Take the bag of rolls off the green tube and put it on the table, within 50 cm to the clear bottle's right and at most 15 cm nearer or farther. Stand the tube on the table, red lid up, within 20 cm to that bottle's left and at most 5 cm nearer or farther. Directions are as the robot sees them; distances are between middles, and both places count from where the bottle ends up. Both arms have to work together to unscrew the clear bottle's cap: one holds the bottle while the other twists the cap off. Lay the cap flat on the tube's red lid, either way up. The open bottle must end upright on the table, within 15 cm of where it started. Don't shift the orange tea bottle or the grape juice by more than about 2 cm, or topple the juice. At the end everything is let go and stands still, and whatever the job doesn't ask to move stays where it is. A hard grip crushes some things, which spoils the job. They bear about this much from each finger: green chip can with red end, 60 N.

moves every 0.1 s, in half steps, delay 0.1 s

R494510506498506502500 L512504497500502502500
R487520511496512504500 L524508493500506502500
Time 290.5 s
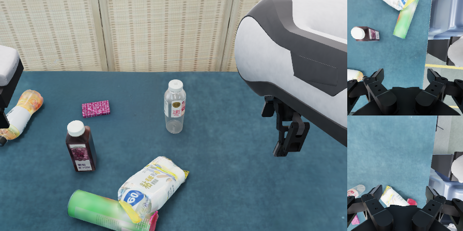C546 R548613347500600503505503400085e556531226 L424616339500600498507498400085e431531222

R473546525487526511500 L559522485502512506500
R456572540481540517500 L587534475501518510500
R441602559473554523500 L622548464503524512500
R430620572467564526500 L644558458505528514500
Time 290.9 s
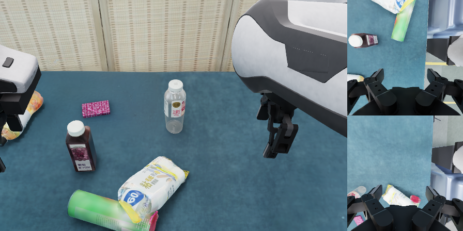C546 R545618348494600499492499400085e556529232 L432618338496600498500498400085e431531221

R426628576462570528500 L655562452505530514500
R426630576460574528500 L655564452505530514500
R431622564460574528500 L639560455505528512500
R433614555460574528500 L624556462505524512500
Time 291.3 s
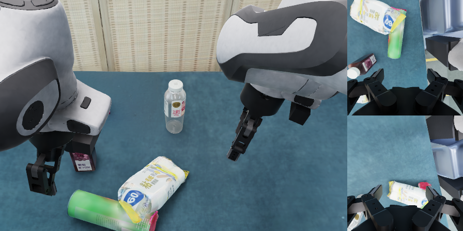C546 R535635356476596489460480411085e554523254 L455626332488599502483499402085e429532220

R436604539460576530500 L594548473502518508500
R440596529462576530500 L569540482500512504500
R445592523462576528500 L538528492
R447590519464574528500 L520518497
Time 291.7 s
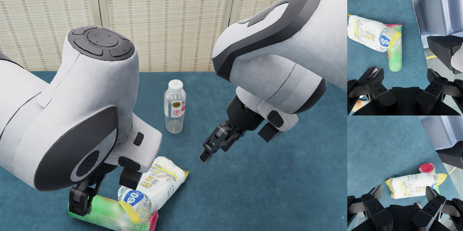C546 R525649360456588484436456437085e553523274 L469631327482598506472501404085e428531222

R449588515465574526500 L512512501
R451588509465574526500 L510508501
R460578498463574526500 L510508501
R465570486463574526500 L510508499
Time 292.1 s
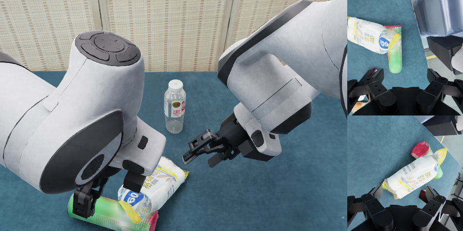C546 R517660362437577490428437473085e553526286 L470632327483598506471500404085e429530223

R475554475463574526500 L508506498
R482542467463574526500 L506506498
R488534461463574526500 L506502500
R492528460465574526500 L504500500
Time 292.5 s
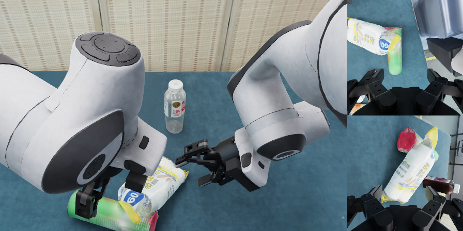C546 R512667359424565503435425512085e552528292 L471633327484599505472500404085e429530224

R492524458464574528500
R490522455464574530500
R488518457466568530500
R488516461468562528500
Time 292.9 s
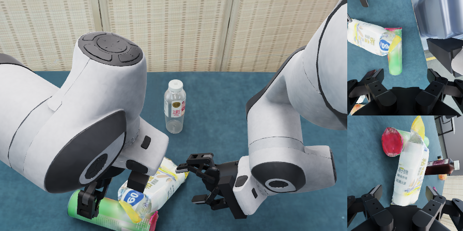C546 R510671354421557523457422546085e552528293 L471633327484599505472500404085e429530224

R490512469475546523500
R491508478481534517500
R495506488489520511500
R494502494494512508500
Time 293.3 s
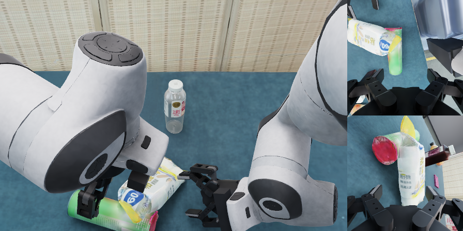C546 R509673350423553535477425562085e552528293 L471633327484599505472500404085e429530224

R496502496496508506500
R496502496496506504500
R494502496498504504500
R494502494
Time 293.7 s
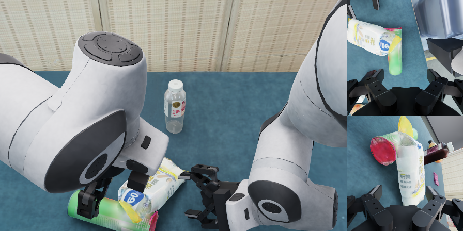C546 R509673350423552537480426564085e552528293 L471633327484599505472500404085e429530224

R496502494
R498502496
hold
hold
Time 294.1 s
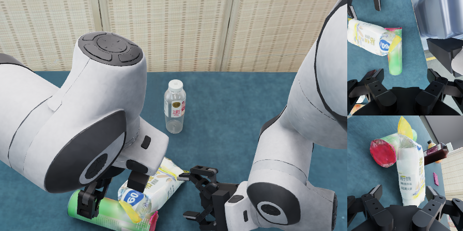C546 R509673349423552537482426564085e552528293 L471633327484599505472500404085e429530224

hold
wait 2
R494504506
R485506509
R467512520
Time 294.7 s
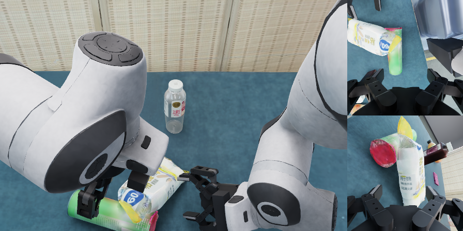C546 R508673349423551538482426565085e552528293 L471633327484599505472500404085e429530224

R450518531
R436526541
R428532544500498496500
R436534541
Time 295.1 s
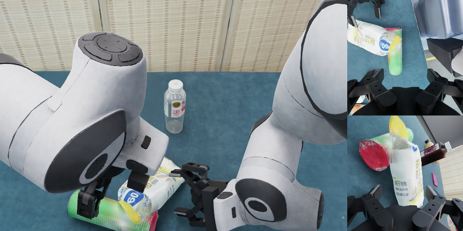C546 R502674353422549539485426565085e550529296 L471633327484599505472500404085e429530224

R448536535500498494500
R467530526500496492500
R481526519500496492500
R493520514501498490500
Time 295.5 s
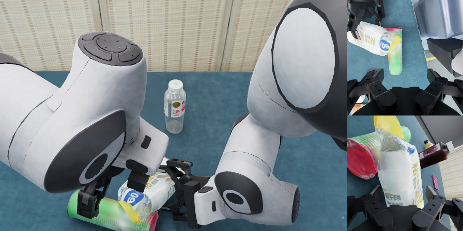C546 R494676357422549539486426566085e547532302 L471633327484599505472500404085e429530224

R497514510503498490500
R500510506502498492500
R500508504502496492500
R500508504502496492460
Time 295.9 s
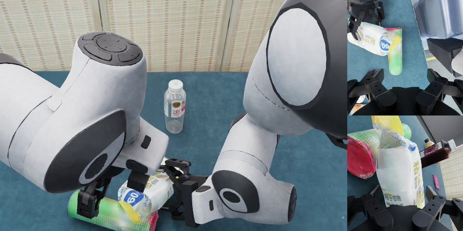C546 R493678358422549539486426566085e546533304 L471633327484599505472500404085e429530224

R500508504502496492460
R498506504500496494460
R500504504500498496460
R506512496496500496460
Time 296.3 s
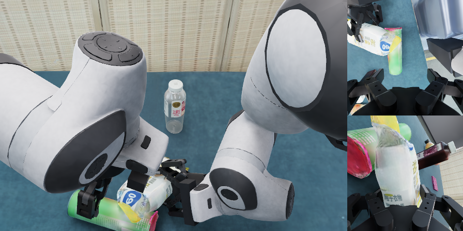C546 R492677359422549539484424563060e546533303 L471633327484599505472500404085e429530224

R513516489494502496460
R513516489494502496460
R513514491494502496460
R513508491494502496490
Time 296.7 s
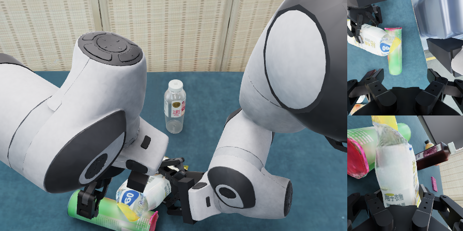C546 R491676359422549538483424563058e545533303 L471633327484599505472500404085e429530224

R513500491494502496490
R519480487494502496490
R523458483494502498490
R529436478494502498490
R533416474
R529414476
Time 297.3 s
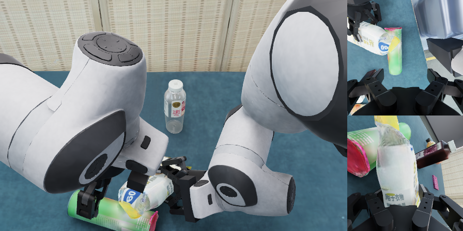C546 R494675358424553538481427565056e546531299 L471633327483599505472500404085e429530224

R523416479502500504460
R515432485504500506460
R509448486504498506460
R507460490504498506490
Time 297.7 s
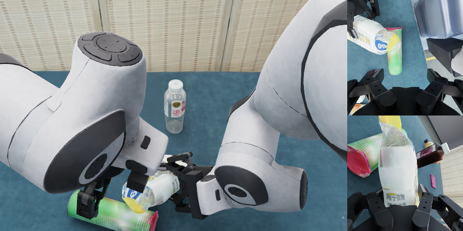C546 R497668356425554538481427566054e547527290 L471633327483599505472500404085e429530224

R504466494504498504490
R502468496504498504490
R502468498504498506490
R502470498502498506490
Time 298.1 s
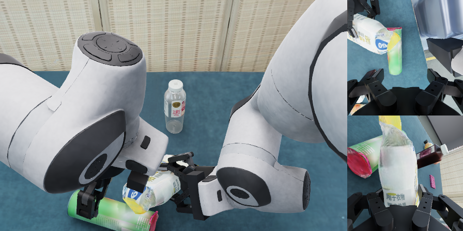C546 R497667356425554538481427566054e548526287 L471633327483599505472500404085e429530224

R500476498
R498484498
R496492498
hold
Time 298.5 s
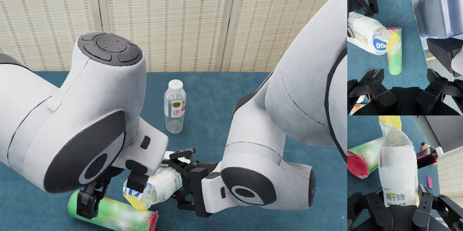C546 R498663356423552538482426565054e548525283 L471633327483599505472500404085e429530224

R498504500
R500506502
R500506502
R500506504
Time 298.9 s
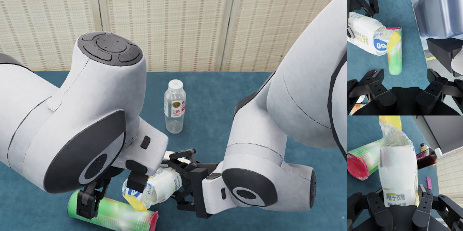C546 R497663355423551538483426565054e549525283 L471633327483599505472500404085e429530224

R500506502
R500506502
R498506502
R498506502
R498504504
R498502504
R500500506
R500500506
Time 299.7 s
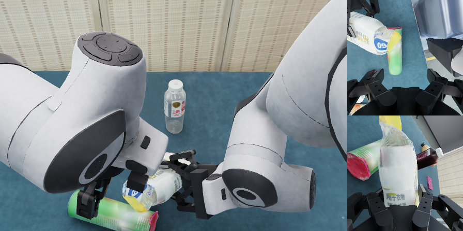C546 R497664355423551537483426566054e549525284 L471633327483599505472500404085e429530224

R500500504
hold
hold
hold
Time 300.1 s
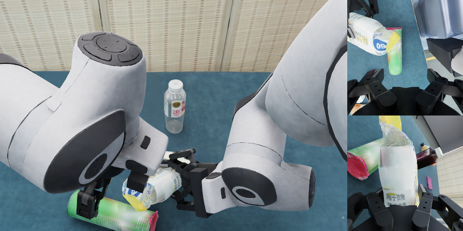C546 R497663355423551538483426565054e549525284 L471633327483599505472500404085e429530224

hold
R510500507502502496490
R517502515504504496490
R542504536507510490490
R563508553509514486490
R590510577511520483490
R605512592511524479490
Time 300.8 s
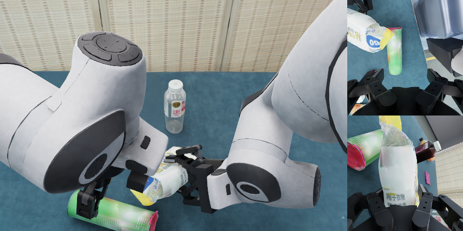C546 R503663360426552542483425564054e550525285 L471633327483599505472500404085e429530224

R617512600513528475490
R619512604513530473490
R617512606515532473490
R615510606515532473490
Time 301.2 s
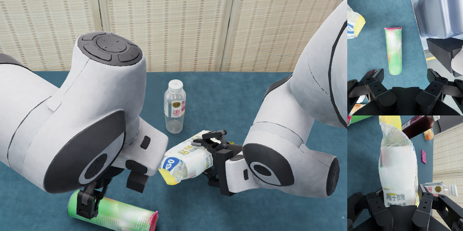C546 R521664375439556555483422560054e552526289 L471633327483599505472500404085e429530224

R615516606513532473490
R615520604513530473490
R615530604511528477490
R613540604509526478490
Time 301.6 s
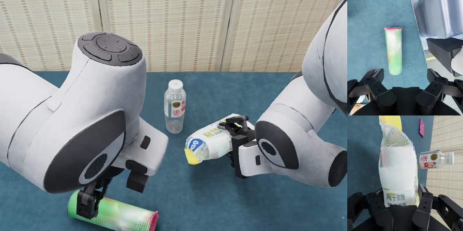C546 R539665390455557569482419556054e554529295 L471633327483599505472500404085e429530224

R603550596507522482490
R593556589505518484490
R568556572503514488490
R547552559503510490490
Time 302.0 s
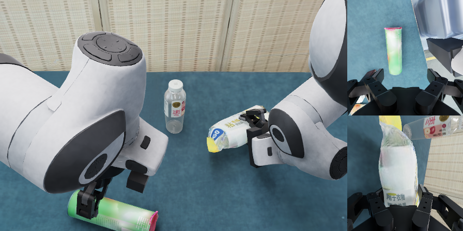C546 R556671403467557575481418554054e557534306 L471633327483599505472500404085e429530224

R522542541502508494490
R505532526502506498490
R495520518
R493510512
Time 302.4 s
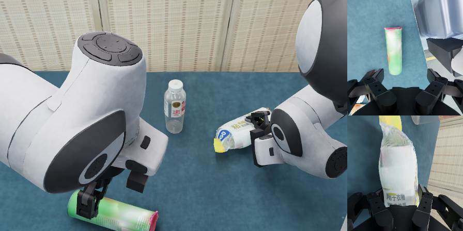C546 R561678408471559576480419555054e558540314 L471633327483599505472500404085e429530224

R493500512 L504512504502500502500
R493492512 L508524506502500504500
R493488512504502500518 L519558515503500510500
R493488512504502500518 L531588526503500514500
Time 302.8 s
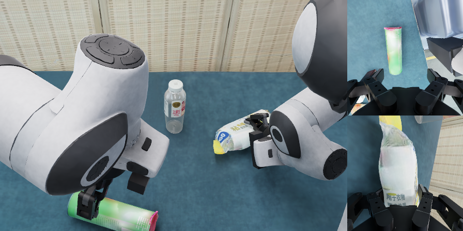C546 R561680408471559576480419555054e558541315 L471634327482598505471500404085e431530225

R493486510504502500518 L544624536505498520500
R494486508502504500512 L554650543503498522500
R494486496 L560652541501498518500
R497486484 L570646540497498512500
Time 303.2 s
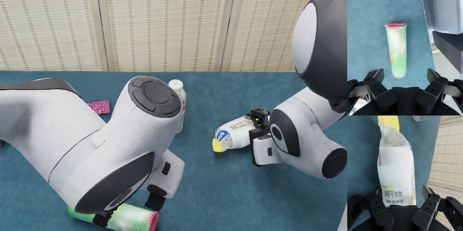C546 R561679410472557577481418554072e558541315 L474648331470595512470502405085e438526238

R502484462 L566614534496496502500
R509482442 L561588529494494496500
R518470421 L547556520494494494500
R523456407 L535532516498496494500
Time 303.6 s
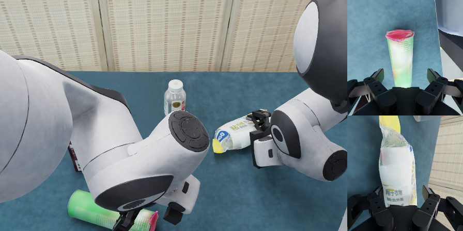C546 R562679407473558577481418555072e558540314 L479664335465593511469500405085e443524263

R523444407 L527516511
R519434409 L522508509
R510440424 L518506507
R501448436 L516506507
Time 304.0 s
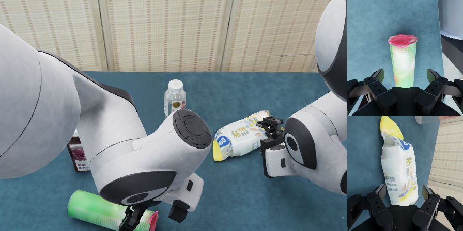C546 R567674397475558577481419555072e560535307 L481666336466594509470499405085e443524270

R495464452 L512508505
R490478463 L510508503
R489488471 L506506500
R491494476 L502504500
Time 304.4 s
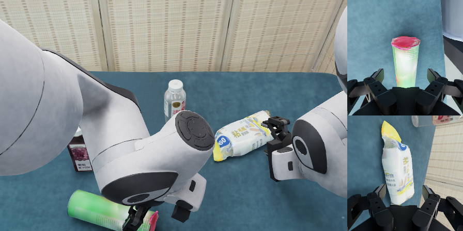C546 R568669393475557578480418554072e560531300 L483667336467594511471501404085e443525271

R491496478
R491496478
R493494482 L496498502
R497494488 L496498502
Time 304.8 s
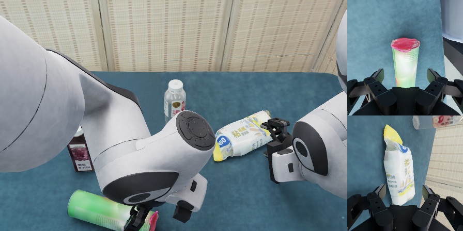C546 R567670391473558577480418554072e560531299 L483667336468594510471500404085e443525272

R498494494 L496498502
hold
hold
hold
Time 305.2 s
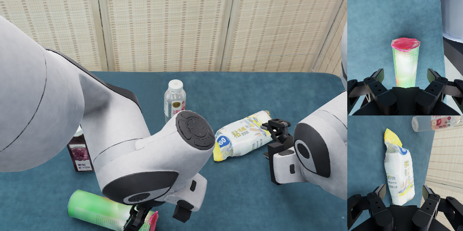C546 R566668390473557577481418554072e560530298 L483667336468594510471500404085e443525272

R502504502
R502504502
R502504502
R502504502
R500504502
R500504502
R500504502
R500504502
R500504502
R500504502
R500504502
R500504502
R500502502
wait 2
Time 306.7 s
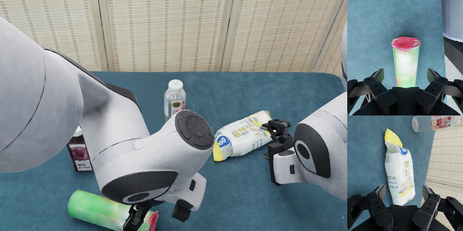C546 R566669390472558577481418554072e560530298 L483667337467594510471500404085e443525272

R502500504
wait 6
R490500495498500504500 L498508500
R480500493495502510500 L494516500
R455500486491508526500 L486538503
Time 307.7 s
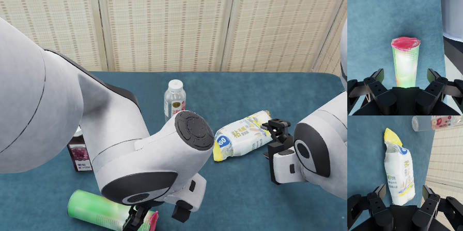C546 R567669390472558577482418555072e560530298 L483667336467594511470500405085e443525272

R429500476486512537500 L480560505
R398500467479516553500 L478580503
R378498460475518563500 L478596501494494498500
R372494465474520569513 L484592501492494496500
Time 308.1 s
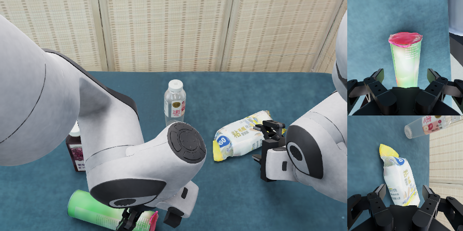C546 R558670389467557575501421561072e559530298 L478673338466593514468502405085e442526277

R373488473472522571513 L492582502492492496500
R384486490472524573510 L502560504494492496500
R392486504472526573500 L510540509496494496500
R402490527472526573500 L513524511
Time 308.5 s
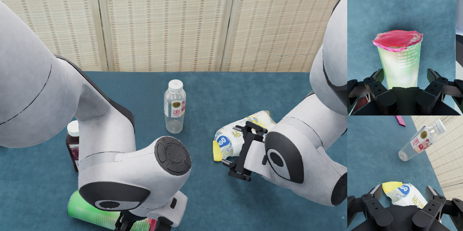C546 R540669387454553571535437569085e556531299 L474683337467594511468499405085e440529289

R408496543470526573500 L513514511
R418502572470526571500 L513510511
R423506592470528571500 L511508511
R437510601473526565500 L512510509502494500460
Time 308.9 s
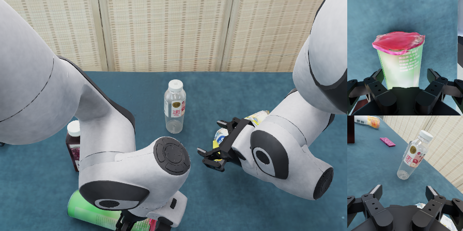C546 R526667393444544570562466571085e555533303 L475684337467594510468499405085e440530292

R445512601475522559500 L512510509502494500460
R462512582480518545500 L510510507500496500460
R475510565484514533500 L506508504498496500460
R488506541491510520500 L502506502498498500460
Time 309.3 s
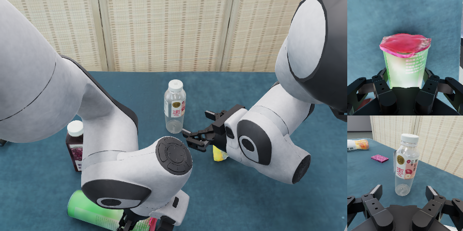C546 R518668406439536571574493567085e554539312 L476684338468594511470501405066e440531292

R495500524495508512500 L502506502498498500460
R497496514500506506500 L502500502498498500460
R498494508500504504500 L502492502
R498492506 L502474502
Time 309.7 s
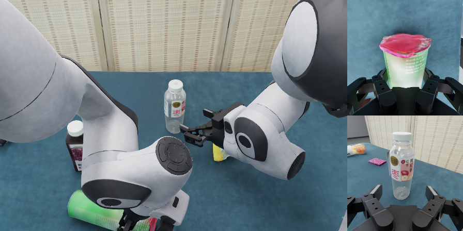C546 R517669409439535571576499565085e555541315 L476684338468594511470501405066e440531292

R496492506 L502456500
R498494504 L500440500
R498496502 L494426502
L486430501
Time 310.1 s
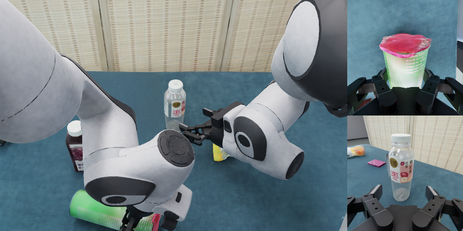C546 R517669410439534572576500564085e555541315 L478681338470595508472499404066e440530290

L478438499504502506490
L472456493502502508490
L472472491500502508490
L473482489500500508490
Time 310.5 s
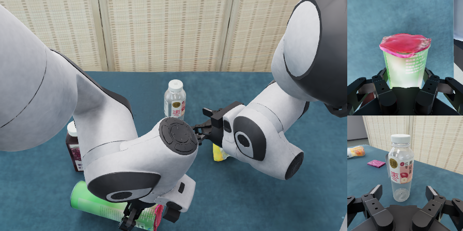C546 R517668410440534572577501564085e555541315 L479675339470595510471501404066e441527282

L477486489498500506490
L479488489498500506490
L480486491
L482486493
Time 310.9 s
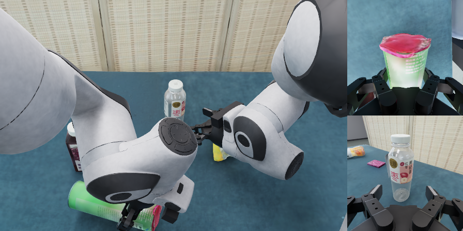C546 R517668410440534572577501564085e555541315 L478674339469595510471500404066e441526280

L486488495
L492492498
L496496500
hold
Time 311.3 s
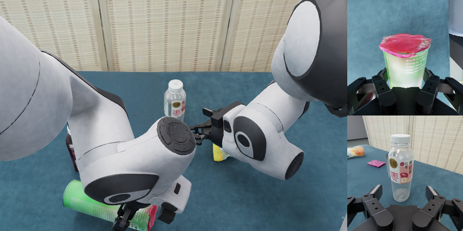C546 R517668410440534572577501564085e555541315 L476672338467594510471500404066e441526277

L504502500
L504504500
L504504500
L504504500
L504504500
L504504500
L504504500
L504504500
L504504500
L504502502
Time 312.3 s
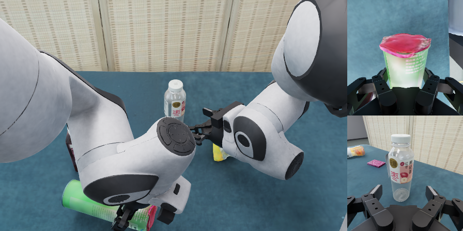C546 R517669410440534572577500564085e555541315 L476672338467594510470500404066e442525276

L504502502
L504500504
L502500504
hold
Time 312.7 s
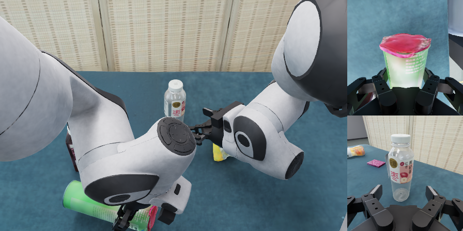C546 R517668410440534572577500564085e555541315 L476673338467594510470499404066e441526277

hold
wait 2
R498500494 L506490506500498494490
R497500490 L511480511499498488490
R486502495 L533450522496496470490
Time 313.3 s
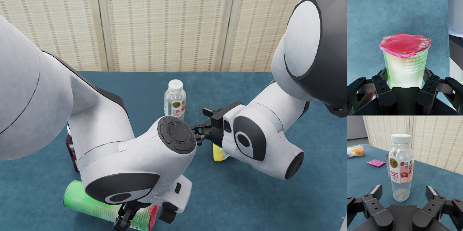C546 R517669409440534572577500564085e555541315 L477672338468594509471499404066e441525276

R476502501 L548422535496496456490
R459506524 L555396559499494440490
R446510543 L556380575502494432490
R439514563 L545392596502492426490
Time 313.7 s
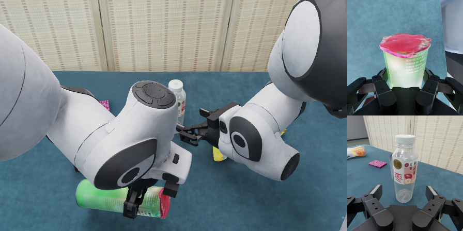C546 R513668409440534572577500564085e554541315 L485664342491600500477498403066e441524271

R438520577 L536412612502492424490
R448528575 L515446635498492426490
R458532568 L502474650494492426490
R473534553 L496494662490494425490
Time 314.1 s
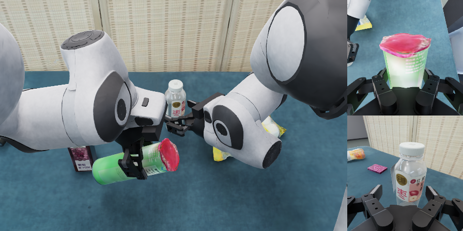C546 R505667416439534572576499565085e551543318 L489650359530595500484505401066e438524269

R484532541 L493506672490494425490
R492528532 L479508675490492425490
R497522524 L469504677492492427490
R497520520e509520520 L453498672492492427490
